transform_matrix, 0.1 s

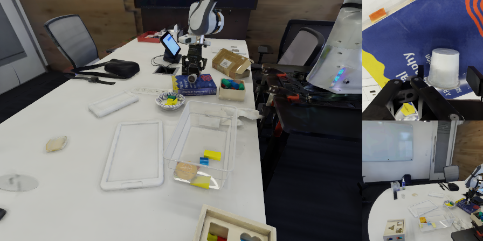R 560 -201 89, 2 11 -99, -98 19 0, 61. Camera 415 783 510, 17 -78 -60, -98 -21 0
matrix: -0.188 -0.982 0.023 0.560 -0.976 0.189 0.106 -0.201 -0.108 -0.002 -0.994 0.089; gripper: 0.061

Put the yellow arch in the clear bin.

matrix: -0.187 -0.982 0.017 0.562 -0.977 0.188 0.103 -0.194 -0.104 0.003 -0.995 0.116
